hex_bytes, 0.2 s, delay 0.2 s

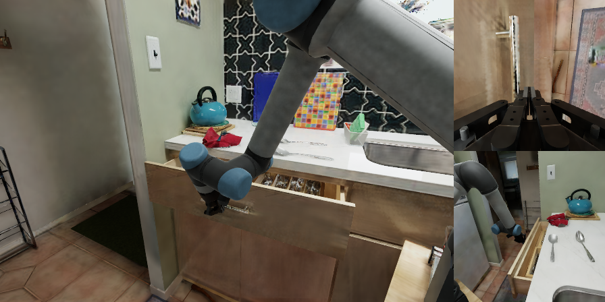R -26 443 663, 22 87 45, -37 50 -78, 1. Camera 301, 0 33 94, 100 1 0

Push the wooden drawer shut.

7FB78184B800800800FFF
